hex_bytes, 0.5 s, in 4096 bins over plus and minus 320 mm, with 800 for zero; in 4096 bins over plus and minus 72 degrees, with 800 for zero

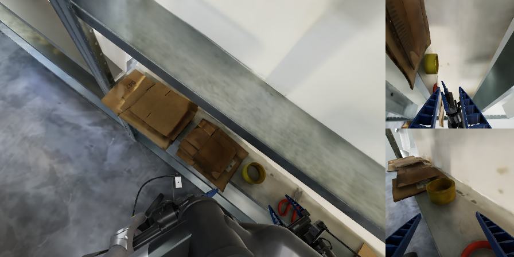R 484 677 -44, -40 30 87, 92 9 39, 95. L 193 634 0, 87 0 49, 0 -100 0, 32. Camera 735, 17 92 35, 98 -18 0

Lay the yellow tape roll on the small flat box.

81A7A896B8957D474F031800800800800800800ADE
